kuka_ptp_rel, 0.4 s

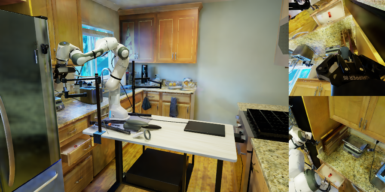R joints 16 -26 44 -126 -15 112 83, 298 382 385, 49 -19 -85, 35 94 -1, 33. Camera -934 1558 578, 36 -91 -20, -93 -37 0

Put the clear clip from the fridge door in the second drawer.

PTP_REL {A1 -4.78, A2 8.95, A3 3.31, A4 -8.10, A5 -6.00, A6 11.88, A7 8.54}
GRIP(0.0)
